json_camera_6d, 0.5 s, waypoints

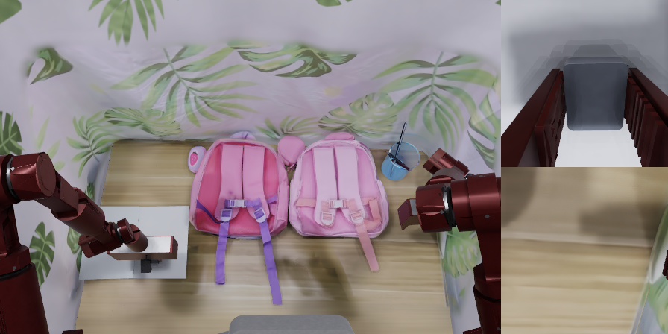R 465 156 1164, 3 40 92, 100 -4 -2, 85. L -275 256 1206, 0 40 92, -100 1 -1, 28. Camera 1228, -1 -40 -92
{"right": {"position": [0.465, 0.156, 1.164], "rotation": [-0.029, -0.917, 0.398, 0.999, -0.040, -0.019], "gripper": 0.085}, "left": {"position": [-0.275, 0.256, 1.206], "rotation": [0.013, 0.918, -0.397, -1.000, 0.012, -0.007], "gripper": 0.028}}

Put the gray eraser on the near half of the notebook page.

{"right": {"position": [0.464, 0.149, 1.150], "rotation": [-0.030, -0.917, 0.398, 0.999, -0.039, -0.014], "gripper": 0.051}, "left": {"position": [-0.274, 0.254, 1.206], "rotation": [0.015, 0.918, -0.397, -1.000, 0.013, -0.006], "gripper": 0.044}}
